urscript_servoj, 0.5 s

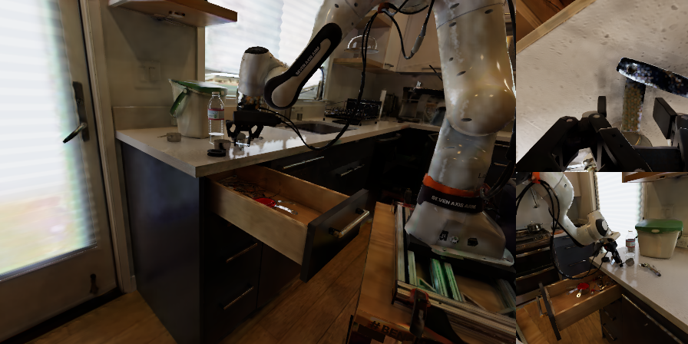R joints -7 19 4 -119 -39 151 77, 652 -60 22, 27 -30 -91, 75 66 0, 46. Camera 155 746 231, 44 -84 -32, -87 -48 7
servoj([-0.1203, 0.3344, 0.0744, -2.0687, -0.6771, 2.6392, 1.3502])
rq_move(114)

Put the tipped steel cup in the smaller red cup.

servoj([-0.1145, 0.3395, 0.0711, -2.0619, -0.6780, 2.6396, 1.3525])
rq_move(113)
